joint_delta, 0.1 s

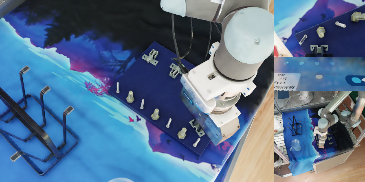R joints 30 -85 114 -119 -89 48, 356 338 35, 0 0 -100, -28 -96 0, 11. Camera 704 390 725, -39 -30 -87, -68 73 5

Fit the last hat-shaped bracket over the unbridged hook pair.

R502498503497498502494
